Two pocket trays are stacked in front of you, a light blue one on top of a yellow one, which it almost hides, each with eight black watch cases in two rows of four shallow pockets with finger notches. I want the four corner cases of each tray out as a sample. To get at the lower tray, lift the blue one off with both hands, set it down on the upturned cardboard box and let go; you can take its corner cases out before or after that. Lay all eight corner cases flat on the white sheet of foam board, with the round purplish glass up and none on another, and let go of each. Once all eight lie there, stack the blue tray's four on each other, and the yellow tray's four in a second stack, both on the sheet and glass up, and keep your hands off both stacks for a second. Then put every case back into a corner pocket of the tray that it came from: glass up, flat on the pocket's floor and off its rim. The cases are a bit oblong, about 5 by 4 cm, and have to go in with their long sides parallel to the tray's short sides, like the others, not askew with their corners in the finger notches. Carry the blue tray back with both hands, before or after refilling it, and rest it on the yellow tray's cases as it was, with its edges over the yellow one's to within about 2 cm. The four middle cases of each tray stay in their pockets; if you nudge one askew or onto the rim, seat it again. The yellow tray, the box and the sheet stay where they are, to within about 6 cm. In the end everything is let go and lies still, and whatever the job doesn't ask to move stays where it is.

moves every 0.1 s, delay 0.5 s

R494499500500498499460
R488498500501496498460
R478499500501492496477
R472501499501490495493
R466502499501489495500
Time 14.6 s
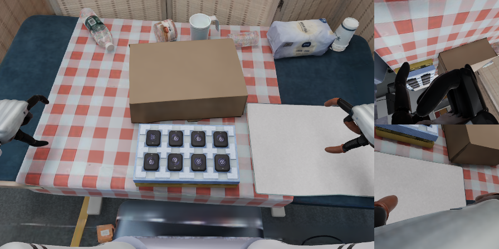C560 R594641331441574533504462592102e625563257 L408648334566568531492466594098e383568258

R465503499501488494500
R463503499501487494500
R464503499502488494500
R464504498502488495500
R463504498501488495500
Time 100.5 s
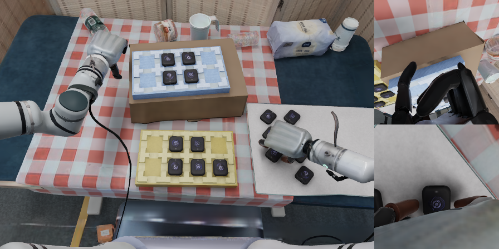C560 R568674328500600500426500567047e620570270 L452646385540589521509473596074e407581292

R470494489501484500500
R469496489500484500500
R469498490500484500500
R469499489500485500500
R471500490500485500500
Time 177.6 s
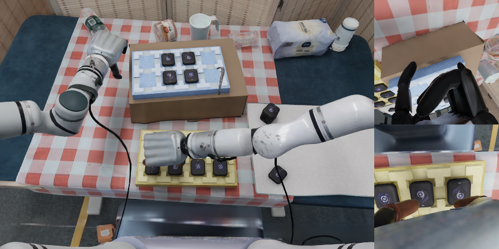C560 R490661314500600500400500509047e583572305 L452646385540589521509473596074e407581292

R535502499500508500500
R535502499500508500500
R534503499500507500500
R534504499500507500500
R534505499500507500500
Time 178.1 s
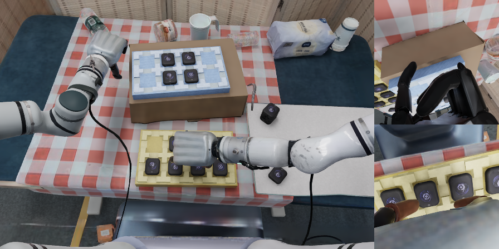C560 R507660314500600500403500524047e596568299 L452646385540589521509473596074e407581292

R534505499500508500500
R534505500500508500500e518497476
R534506500500507500500e515496478
R535507501502506499500
R536508501501507499500
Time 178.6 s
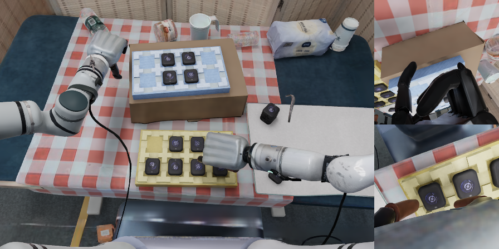C560 R525662313500600500407500537047e610568287 L452646385540589521509473596074e407581292

R536508501501507499500
R537509501501507498500
R535510500500507498500
R531509500501506499500
R522506500501504499500
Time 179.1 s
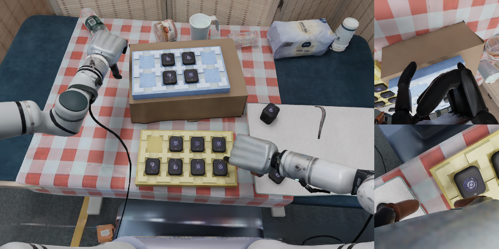C560 R542664313499600499414499550047e618567274 L452646385540589521509473596074e407581292

R518506499500503499500
R516506500500503499500
R516506500500503499500
R512505499
R511504500500502499500
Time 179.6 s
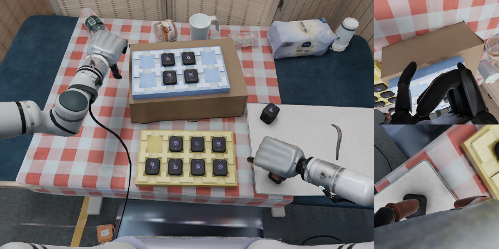C560 R558668312499600500421499561047e622566267 L452646385540589521509473596074e407581292

R507503499
R505503499
R506504500
R508505500500501499500
R507505499
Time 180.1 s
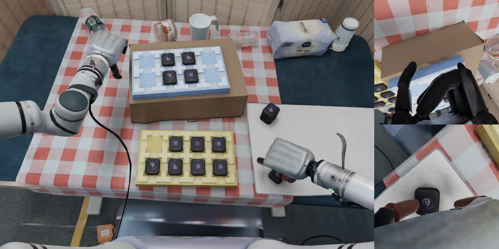C560 R565670312499600500424499565047e622566266 L452646385540589521509473596074e407581292

R505504499
R503503499
hold
hold
hold
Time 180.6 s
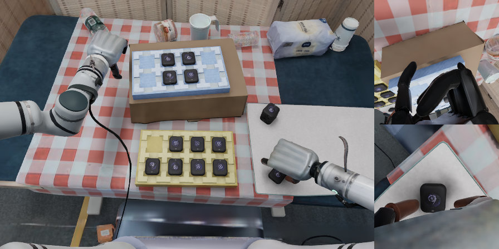C560 R568671312500600500425500566047e622566265 L452646385540589521509473596074e407581292

hold
hold
hold
hold
R500504500
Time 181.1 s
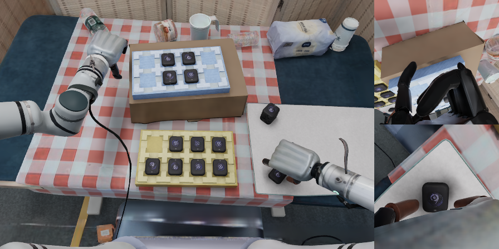C560 R569672312500600500425500567047e622566265 L452646385540589521509473596074e407581292

R500507500
R500507500
R500507499
R500506499
R500506499
R500506500
R500504499500501500470
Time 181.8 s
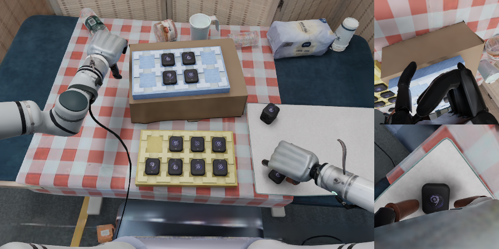C560 R569674312500600500425500566047e622568265 L452646385540589521509473596074e407581292

R500502499500501500470
R499500500500500501486
R499499500500500501486
R500500500500500500486
hold
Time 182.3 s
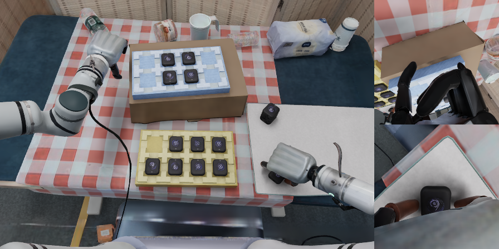C560 R569677312500600500425500567043e622571265 L452646385540589521509473596074e407581292

hold
hold
hold
R496494501500499500490
R493488501
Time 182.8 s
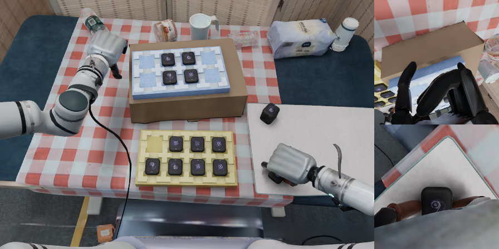C560 R569677312500600500426500567039e622571265 L452646385540589521509473596074e407581292

R485484504501497500490
R478483506500495500490
R471484507500493500490
R469486508500492500490
R467488507500492500490
R466489508500493500490
R464491506499493501490
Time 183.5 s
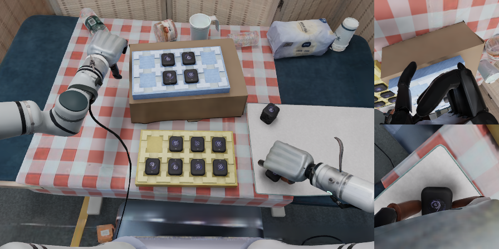C560 R564673313500600500423500564039e622569266 L452646385540589521509473596074e407581292

R464491506500492501490
R465492507500492500490
R464493507499492501490
R463494506499492501490
R465495508500492500490
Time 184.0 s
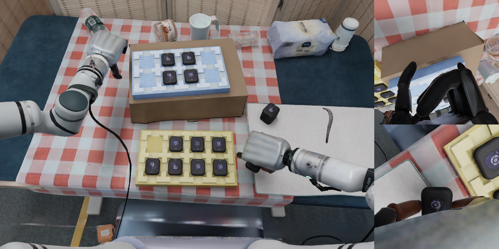C560 R548667317501600500415500553039e619567274 L452646385540589521509473596074e407581292

R465496508500493500490
R465496508501492500490
R465497507500492500490
R465498508500492500490
R464499509500492500490
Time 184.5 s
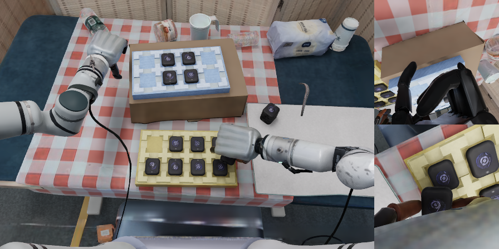C560 R530663321500600500408500540039e612568285 L452646385540589521509473596074e407581292

R465499508500492500490
R465500508501492500490e479514510
R465501509501492500490e481524504
R465502509501491500490
R463503503495495502490e480545490
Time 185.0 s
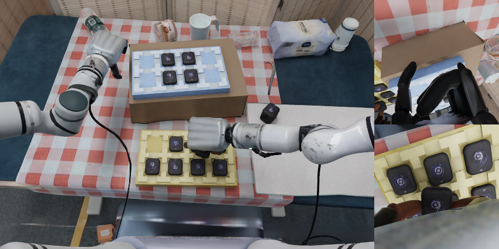C560 R512662325500600499404500527039e601570296 L452646385540589521509473596074e407581292

R466506507499494500490e474539493
R472509508501494499490
R480506504499496500490
R485507502499497501490
R487509504499498500490
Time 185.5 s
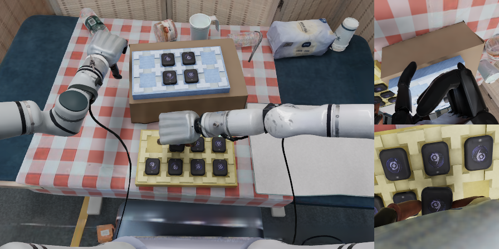C560 R494662329500600500401500512039e591582298 L452646385540589521509473596074e407581292

R488509502498498500490
R491507502
R493506501
R495505501500499500490e493499502
R497506501e495499502
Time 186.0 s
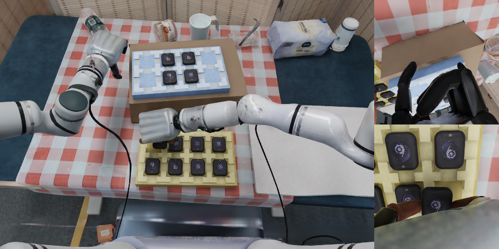C560 R483666332500600501400500503039e580594297 L452646385540589521509473596074e407581292

R499507500
R499507501
R499506500
R499503501
R500501500
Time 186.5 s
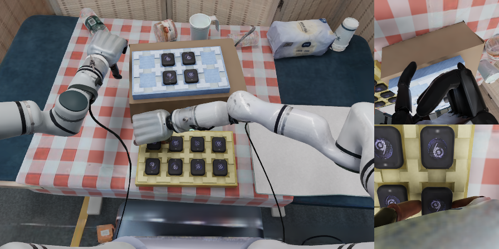C560 R479669333500600500400500500039e574597297 L452646385540589521509473596074e407581292

hold
hold
hold
hold
R500500501500500500520 L502501501
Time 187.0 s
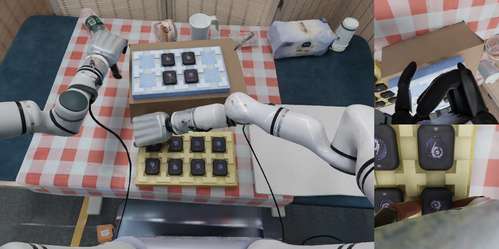C560 R478672333500600500400500500039e572598296 L452646385540589521509473596074e407581292

R500500501500500500520 L503501502
R500499500500500500509 L505502502
R500498500 L505502502
R501492501500500500524 L505502502
R502487502499501500524 L504502502
R504479505498503501513 L504502502
R508474508497506502505e516478511 L505502502
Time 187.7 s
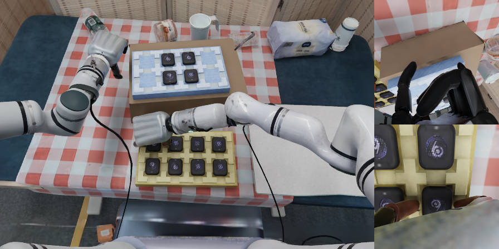C560 R478672333500600500400500500047e572597296 L453646385540589521509473596074e408581292

R514472514496510504500e521478508 L504501501
R517474515493512505500
R520477517492514505500
R520478518491515505500
R521481519491515505500
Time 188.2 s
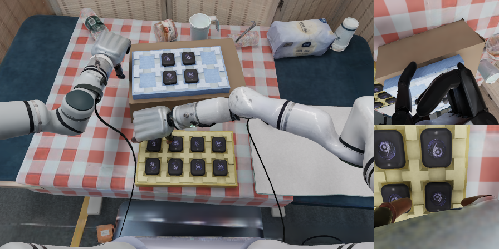C560 R479665334498600496400498505068e576593298 L454647386540589521509473596074e409582293

R521483518491515505500
R520484518491515506500
R520486518491515506500
R521487518491516505500
R521487518491516505500
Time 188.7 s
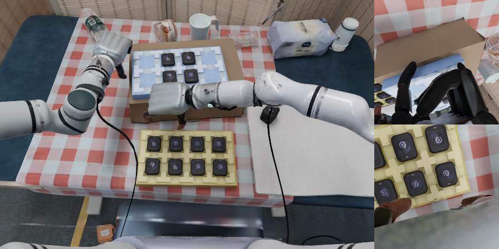C560 R488653341486598484405492529068e587585299 L455647386541589521509473596074e410582293

R521489518491515505500
R521490518491515505500
R521491518491515505500
R522492518491516505500
R522494517491516505500
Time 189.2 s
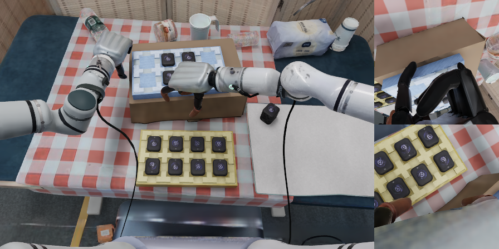C560 R499645350470591473418489556068e595579297 L455647386541589521509473596074e410582294

R521494517491515505500
R521495517491515505500
R522495519491516505500
R522496519491516505500
R521497518491515505500
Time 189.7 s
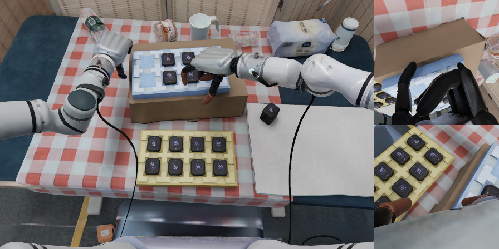C560 R509640358452582469438493578068e600573296 L455647386540589521509473596074e410582294

R521498518491515505500
R521499519491515505500
R521501519491515505500
R521502518491515505500
R521506518491515505500
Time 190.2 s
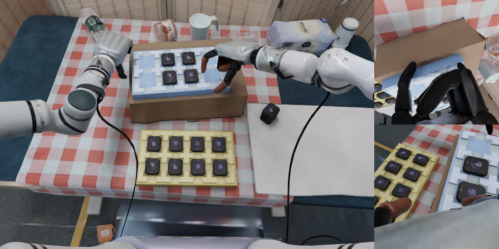C560 R520638366435570472463503593068e602567295 L455647386540589521509473596074e410582294

R520508517491514504500
R512506511494509502500
R507508507497506501500
R507510507497506502500
R507511506497505502500
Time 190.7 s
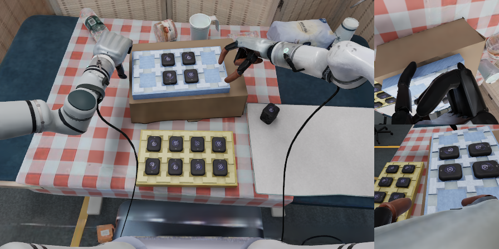C560 R530638375421558481488517598068e602563296 L455647386540589521509473596074e410582294

R506509504497504502500
R504507503497503501500
R503507502
R501506502500501500500
R500507500
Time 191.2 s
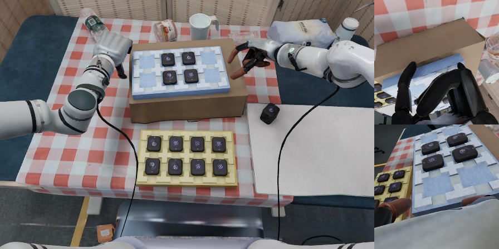C560 R536642379416553488502525597068e599562298 L455647386540589521509473596074e410582294

R501507501
R501505502
R501502501
hold
hold
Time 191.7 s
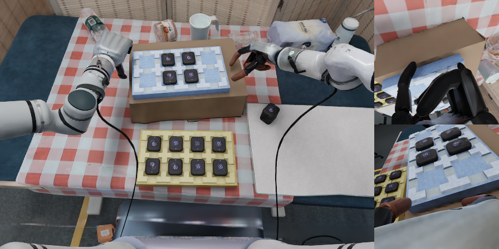C560 R538646380415551490505528596068e598565299 L455647386540589521509473596074e410582294

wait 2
R493500499 L507500501
R486500498 L513500502
R483498496 L517500501
R486498496 L514499500
R490497497 L510498500
R489496496 L512498499
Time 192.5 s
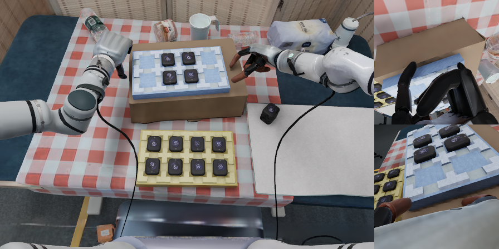C560 R538648381415551490506528596068e598567299 L455647387540589521509473596074e410582294

R489493495 L512494499
R490490495 L512491499
R490487495498499502500 L511486500
R489485494498498502500 L510483500
R489490494499498502500 L510487500
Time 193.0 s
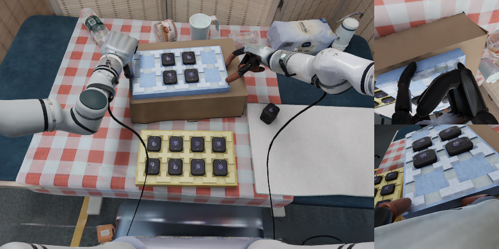C560 R534647381415552492507527596068e595564301 L459647387539590522508473596074e414583296

R490496494 L511493500
R490499493499498502500 L511497500
R490499494499498502500 L511497500
R489499494499498502500 L511497500
R489499494498498502500 L511497500
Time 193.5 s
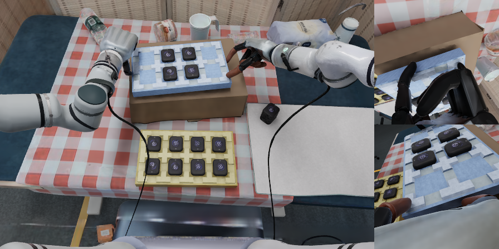C560 R534643381415552493508527596068e595559301 L460643387538590522507474596074e413580297

R489499494498498501500 L511497500
R489499494 L511497499
R490498494 L511497499
R490499494499498502500 L511497499
R490499494499498502500 L511497499
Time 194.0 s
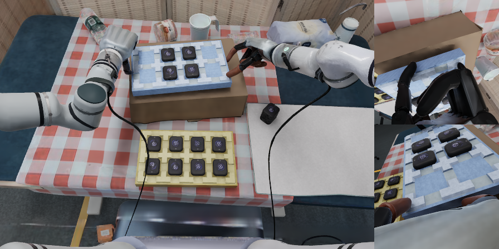C560 R534642381415552493508527596068e596559301 L460643387538590522507474596074e413580297

R489499494499498502500 L511497500
R489499494499498502500 L511497500
R489499494499498502500 L511497500
R489499493499498502500 L510497499
R489499493499498501500 L510497499
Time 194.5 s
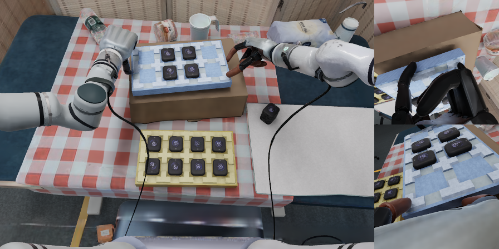C560 R534642381415552493509527596068e595558301 L460643387538590522507474596074e413580297

R489500493498497501500 L510497499
R489499494498497502500 L511497499
R489499494499498502500 L511498499
R489499494 L511498499
R490499494499498502500 L511498499
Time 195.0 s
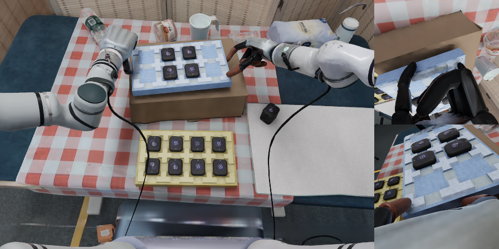C560 R534642381415552493509527596068e595559301 L460643387538590522507474596074e413580297

R490499494498498502500 L511498499
R490500493498498502500 L511498499
R490499494499498501500 L511498499
R490493489 L512492494
R491487483 L512486489
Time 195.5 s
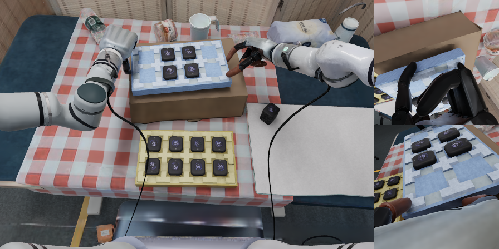C560 R534642381415552493509527596068e595559301 L460643387538590522507474596074e413579297

R492486473498498502500 L513484480500503498500
R493488465498498502500 L513486473500503498500
R494491460498499502500 L514490469500503498500
R493492460 L514491469500503498500
R493494460 L514493469500504498500
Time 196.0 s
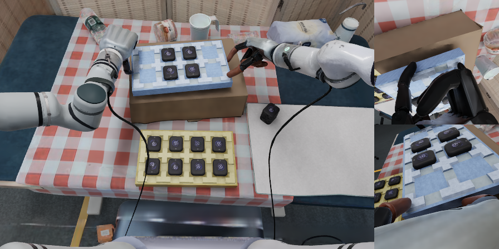C560 R534641379415553493509527596069e596557300 L460641385538590522507474596074e413579297

R493495460 L514494469501504497500
R493497459499498502500 L514496468501504497500
R494498460499499502500 L515497468501504497500
R494500460 L516500468500504497500
R494501461500499501500e509502491 L515501469500504497500
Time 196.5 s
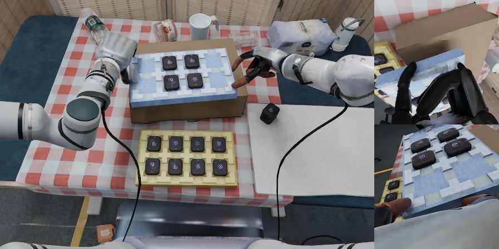C560 R536636365415552494511528596069e603550294 L462637372539590521509474596074e408577294

R494503460e508506492 L515504469500504497500
R494506460499498502500 L515505469501504497500
R494510461499499502500 L515508470501504497500
R493511461 L515510472500504497500
R493514463499499503500 L514513473500504497500
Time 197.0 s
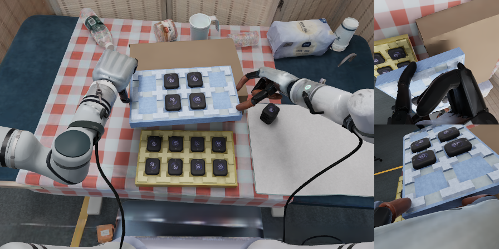C560 R537637347415552496513528595069e610550287 L463637356540589520511474596074e405581290

R492516465499500503500 L514515475500504497500
R491519468 L513519478500504497500
R491521471499500503500 L512521481501504497500
R490511481 L512511488501503497500
R490511486 L512511491500504497500
